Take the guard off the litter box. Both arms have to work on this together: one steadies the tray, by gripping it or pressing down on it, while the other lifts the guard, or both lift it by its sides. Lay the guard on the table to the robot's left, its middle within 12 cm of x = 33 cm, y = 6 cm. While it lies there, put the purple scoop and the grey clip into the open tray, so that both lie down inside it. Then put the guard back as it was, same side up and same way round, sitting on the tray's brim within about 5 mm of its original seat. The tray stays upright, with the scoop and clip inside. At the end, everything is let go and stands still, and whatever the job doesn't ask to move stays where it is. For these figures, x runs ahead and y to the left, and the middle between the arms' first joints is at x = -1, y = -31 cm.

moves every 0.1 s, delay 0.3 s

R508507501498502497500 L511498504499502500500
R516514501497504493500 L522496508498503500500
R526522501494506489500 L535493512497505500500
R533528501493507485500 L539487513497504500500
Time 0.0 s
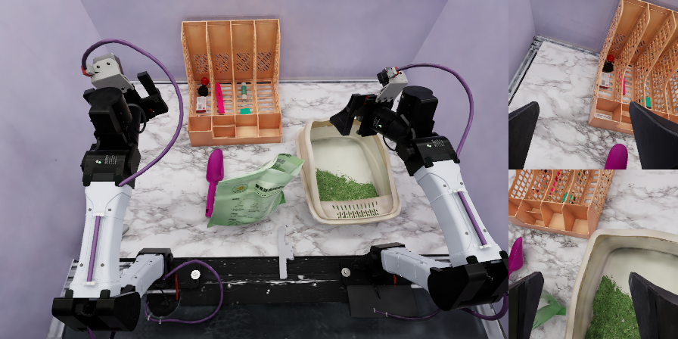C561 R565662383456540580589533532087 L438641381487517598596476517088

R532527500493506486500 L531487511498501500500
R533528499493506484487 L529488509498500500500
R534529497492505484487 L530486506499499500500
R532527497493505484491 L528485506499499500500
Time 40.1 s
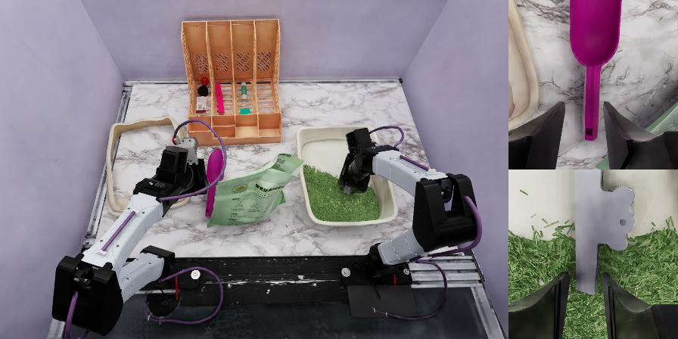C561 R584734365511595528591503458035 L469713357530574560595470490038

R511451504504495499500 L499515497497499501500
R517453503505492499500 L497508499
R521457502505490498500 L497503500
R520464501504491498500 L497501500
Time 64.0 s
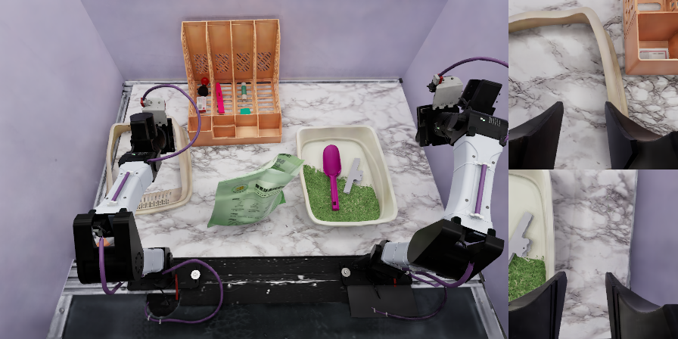C561 R623675376509575565599485503041 L433701391495553584600501506041

L463498489509499506500
L464498488509499506500
L465498488508499506500
L464498487508499507500
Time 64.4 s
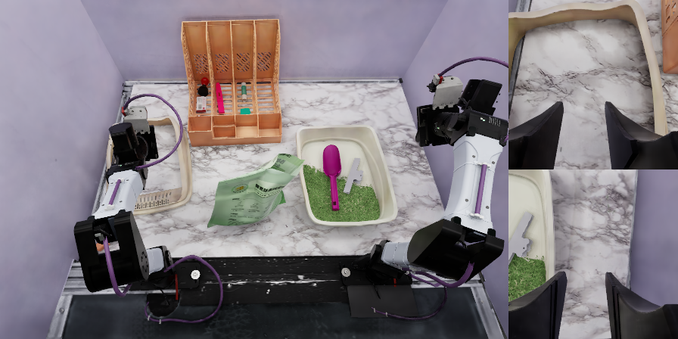C561 R623675376509575565599485503041 L420704388488550586599504511041

L464499486508499508500
L467501486507500507500
L469506487506500507500
L473508489506500507500
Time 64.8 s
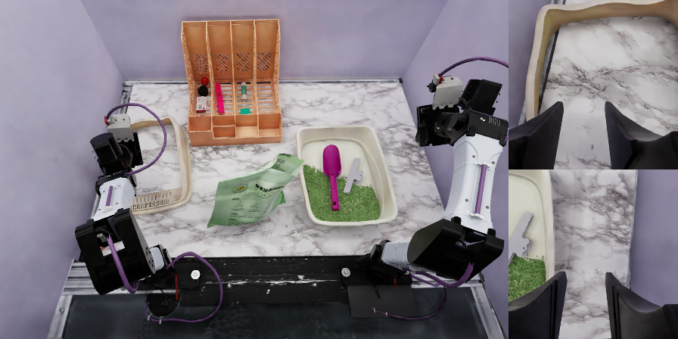C561 R623675376509575565599485503041 L407705383481545587598508517041

L478511491505501506500
L484509492504501505500
L488506496504502505500
L491505498504502504500
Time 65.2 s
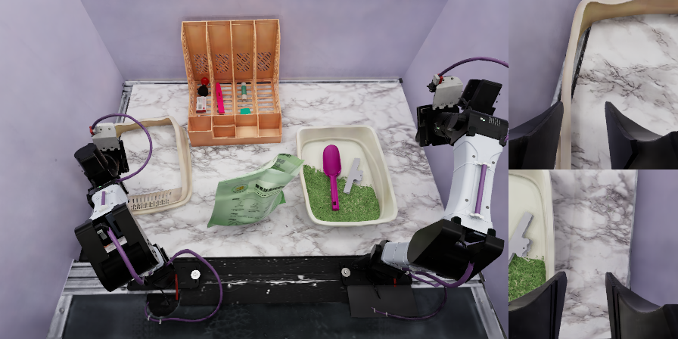C561 R623675376509575565599485503041 L397709378475542587597512522041

L494508498504502504500
L495509497503502503500
L496506497503502503500
L497504499503502502500
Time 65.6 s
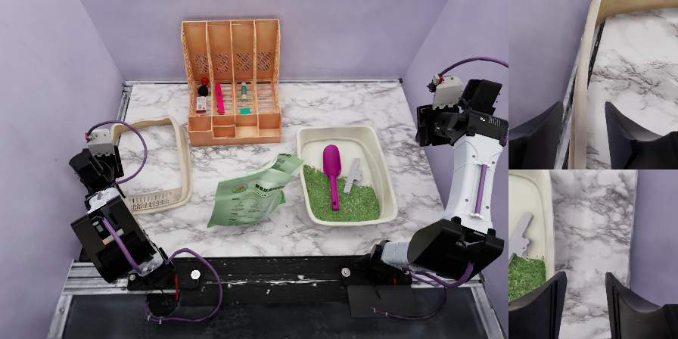C561 R623675376509575565599485503041 L392712377473540588596514523041

L498505499503502502500
L500508499502502502500
L501507498
L501504498
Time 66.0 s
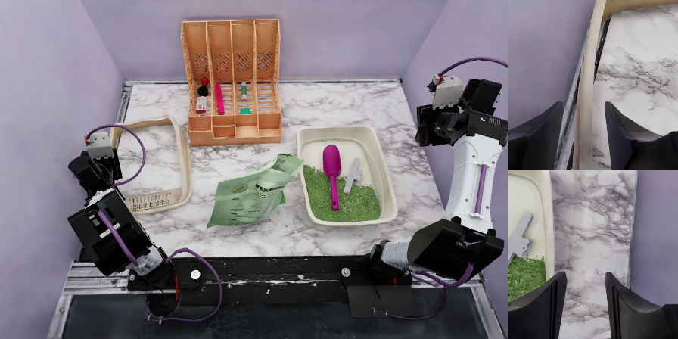C561 R623675376509575565599485503041 L391713378472539588596515524041

L501501498502502501500
L502501497
L502501497
L503501497
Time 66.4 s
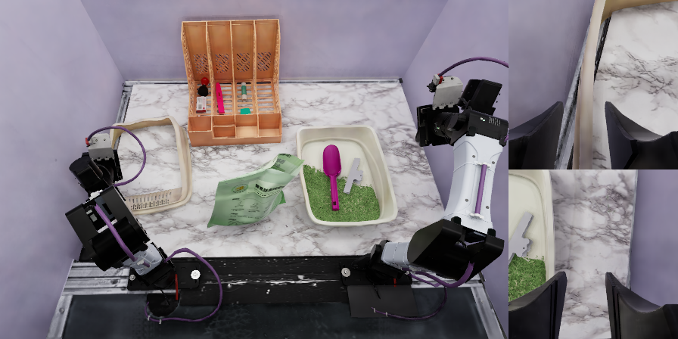C561 R623675376509575565599485503041 L390714378472538588596516523041

L503501497
L502500498
hold
L500497500
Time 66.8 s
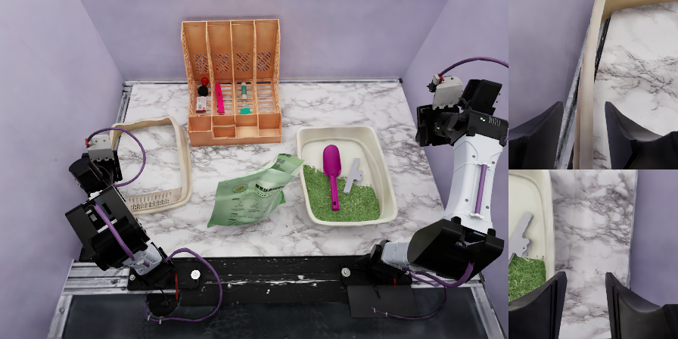C561 R623675376509575565599485503041 L391715377473538589596515522041

L500498500
hold
hold
L497506503
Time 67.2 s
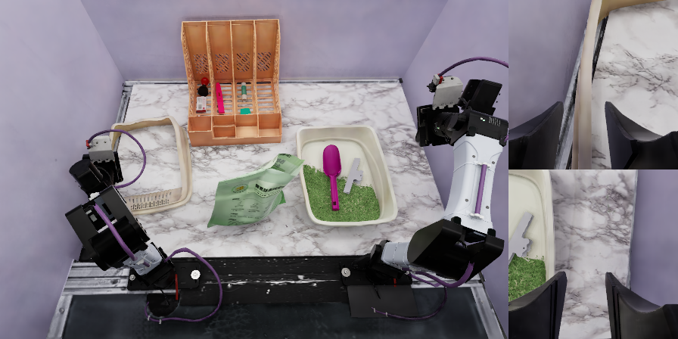C561 R623675376509575565599485503041 L391715377474537589596515522041

L495514506
L493522509
L492527509
L493522508
L493513507
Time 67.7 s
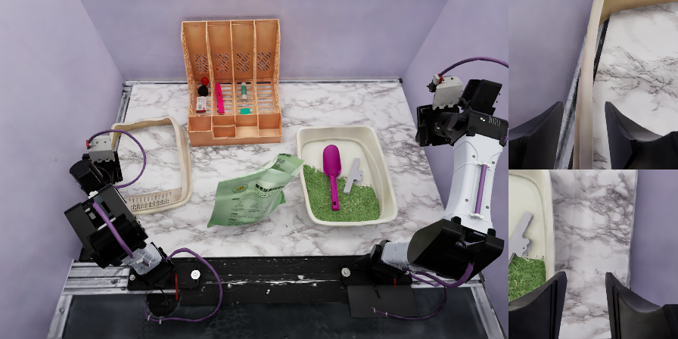C561 R623675376509575565599485503041 L390719378474538589596515522041

L494508507502499502500
L494508506
L495509505
L495510504
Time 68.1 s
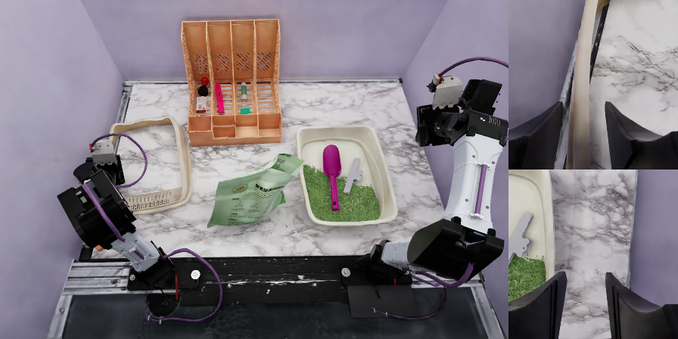C561 R623675376509575565599485503041 L389724380474538589596515521041

L496509504
L495510503
L496509503
L496507503
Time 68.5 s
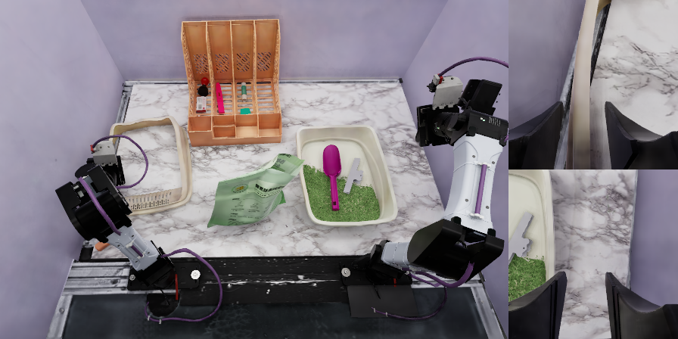C561 R623675376509575565599485503041 L388726381474537589596515522041

L496504502
L497502502
L497502501
L497503501
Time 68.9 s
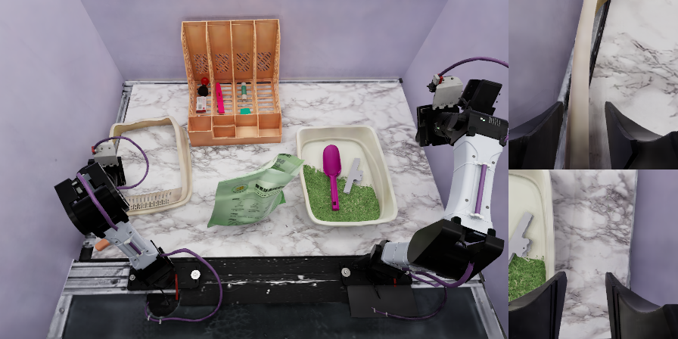C561 R623675376509575565599485503041 L388728381474537589596516522041

L497503501
L497503501499499500460
L497502501500499500460
L497499501500499500471
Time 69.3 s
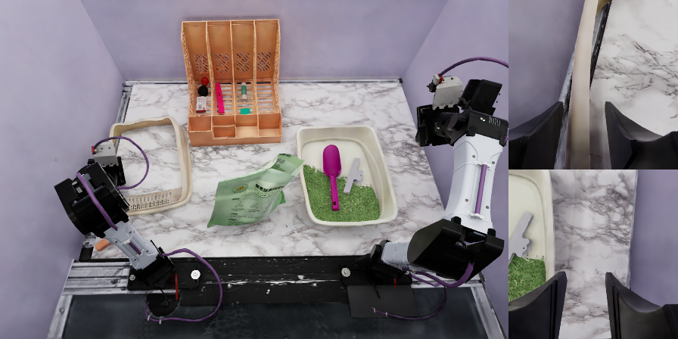C561 R623675376509575565599485503041 L388729381474537589596516522035

L498499502500499500490
L498499502500499500490
L499499501500499500490
hold
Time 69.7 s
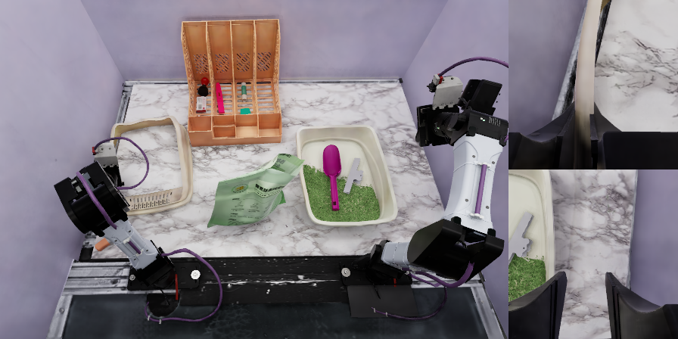C561 R623675376509575565599485503041 L387729381474537589596516522011

hold
hold
hold
hold
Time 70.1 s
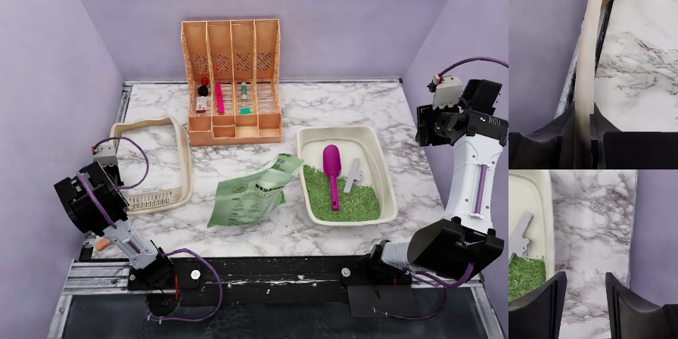C561 R623675376509575565599485503041 L387729381473537589596517522011

L500494501
L499488502
L499481502
L500474501
L500466502
L500460503
L500456503
L502456502
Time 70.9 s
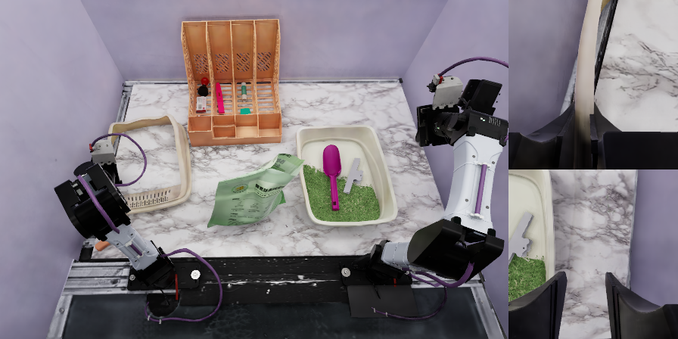C561 R623675376509575565599485503041 L386725381472539588596516523011

L503456500
L505456499
L505454499
L506452499
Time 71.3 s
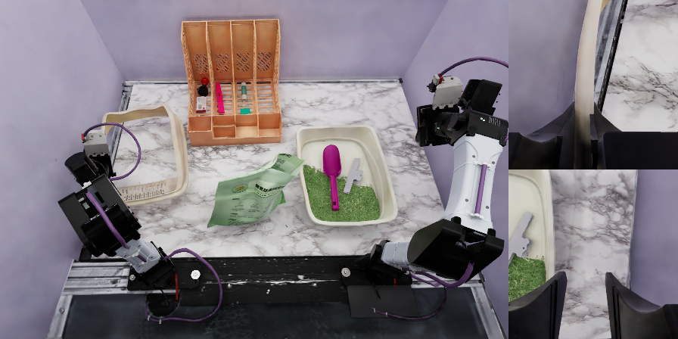C561 R623675376509575565599485503041 L385712382471537588596517524011

L508451500
L510451500
L510463500
L519469508500503497490
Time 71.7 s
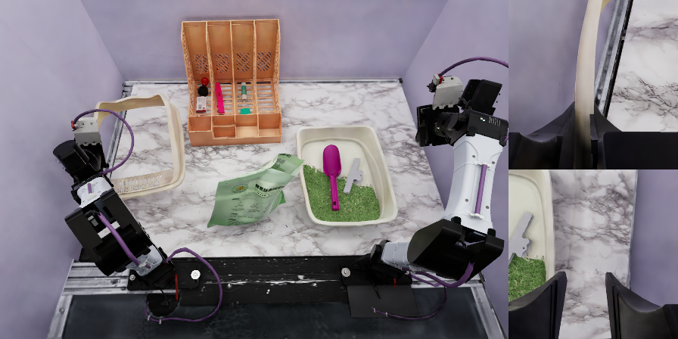C561 R623675376509575565599485503041 L385698382471537588595518524011

L527474514500504496490
L531475518500504495490
L535472520501504496490
L535471519502503496490
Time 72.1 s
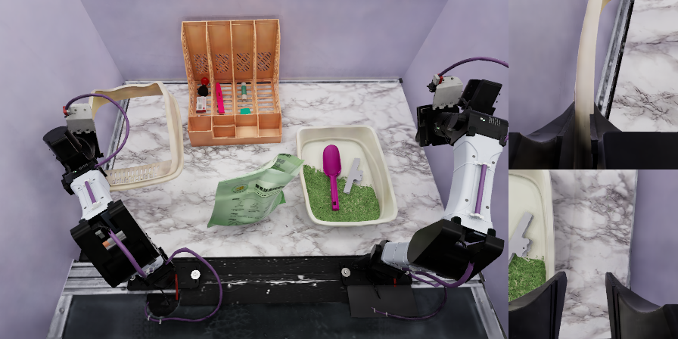C561 R623675376509575565599485503041 L390688385474539588596517521011

L533473517502502496490
L535473516502502496490
L536473516503502496490
L535474515503501496490
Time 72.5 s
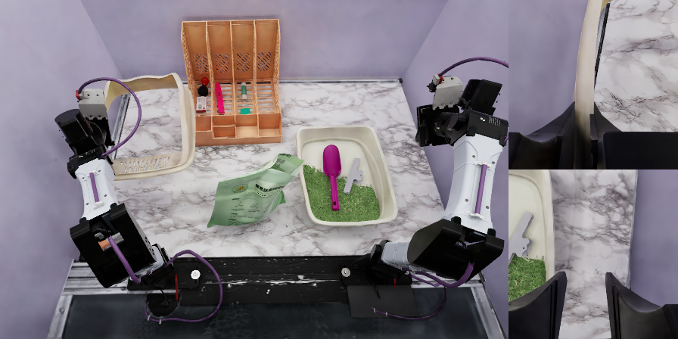C561 R623675376509575565599485503041 L399683391479541589598516516011

L538475513503502496490
L539475512503501496490
L538475511503501496490
L540475510504501496490
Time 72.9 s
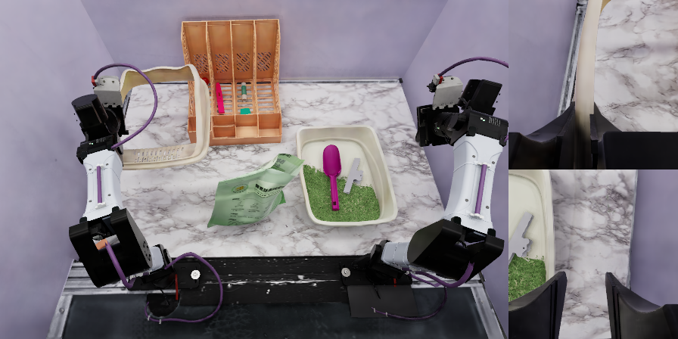C561 R623675376509575565599485503041 L412677396484543589598514511011

L540475508504501496490
L539477507504501496490
L540476505503501496490
L540474504504501496490
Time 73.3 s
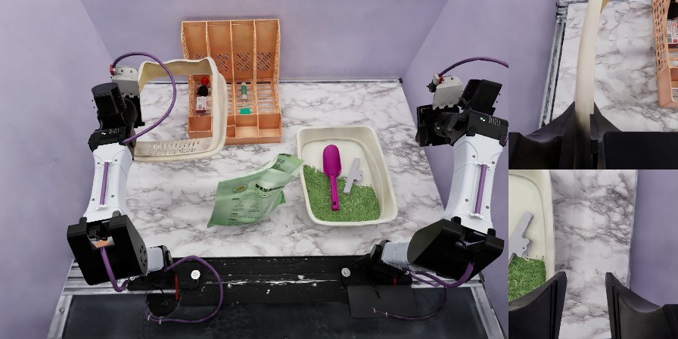C561 R623675376509575565599485503041 L424672398488543590599513507011

L539475503504500496490
R505497501 L540477502504501495490
R511494501 L540478500503500495490
R515491501 L538479499503500495490
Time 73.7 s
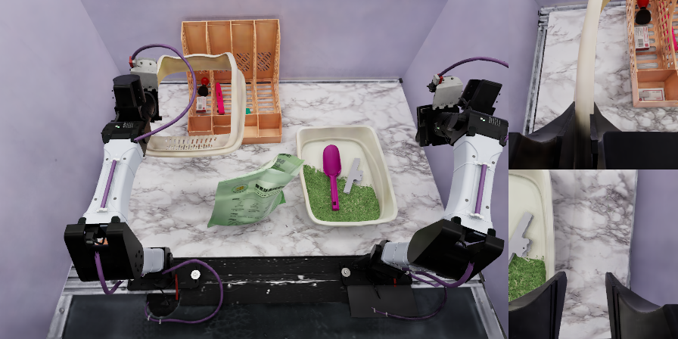C561 R623675376509575565599485503041 L438667399493543590599512502011

R520485500 L539478497504500496490
R521481499 L540478495504500496490
R520481497 L538479494503500496490
R516484496500497501500 L538477493504500495490
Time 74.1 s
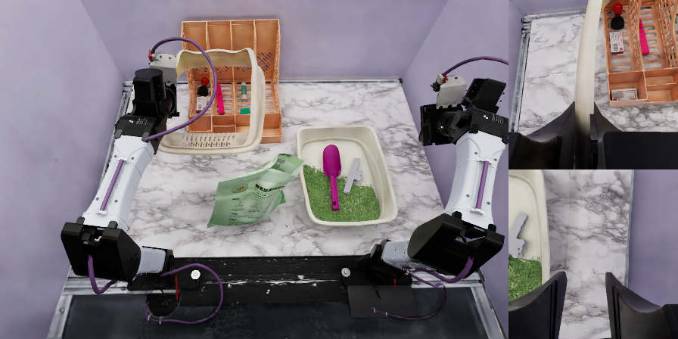C561 R628675376511576564599485501041 L451662398497543590599510498011

R512488495499496501500 L537477491504500495490
R508490495499496501500 L535479491504499495490
R506491495499496501500 L536478488504500495490
R505491495500497501500 L536478487504499495490
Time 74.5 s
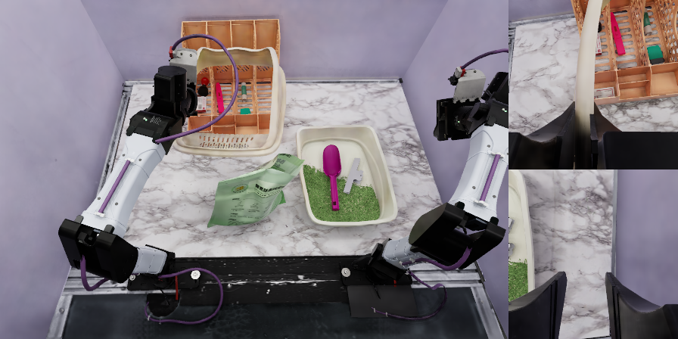C561 R635670377512575565599485500041 L464657395502542591599509494011

R504492495500497501500 L533479487503499495490
R502493496500497501500 L534478485503499495490
R500494497500497501500 L533479484503499496490
R498495498 L531482484503498496490
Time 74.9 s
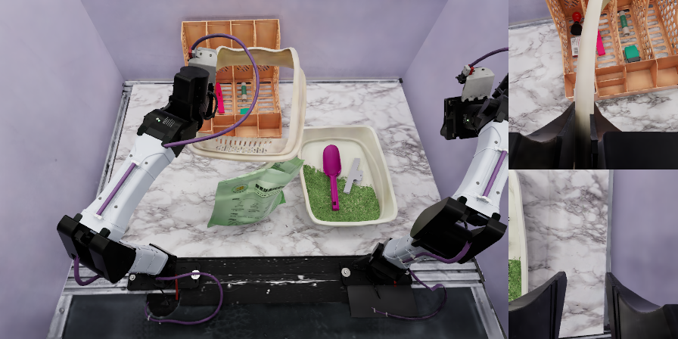C561 R638669376511575565599485501041 L477653390506541591599509489011

R497496497 L534487489502497499490
R497495497 L536491495501495501490
R498495497 L539492504502493500490
R498495498 L541494509503492499490
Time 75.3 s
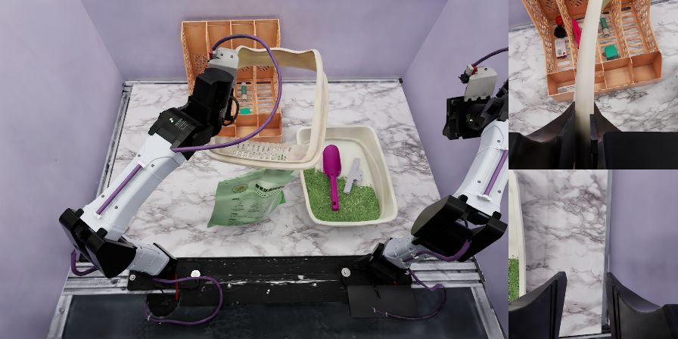C561 R639669376510575565599485502041 L488648384510541591599509485011

R498497499 L532494510504492497490
L531489509506491494490
L533486507507492491490
L533483506508493490490
